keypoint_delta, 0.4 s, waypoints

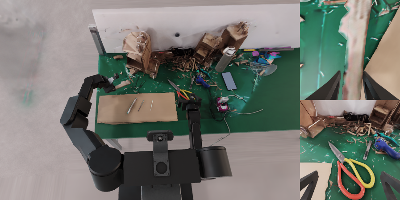R 249 1013 489, -4 38 92, 100 -2 6, 100. L -254 1070 585, 35 91 20, 51 0 -86, 36. Camera 1130, 0 91 42, 100 0 0

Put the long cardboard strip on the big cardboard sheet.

R500500500504500500496500500 L492505410482500530519499469
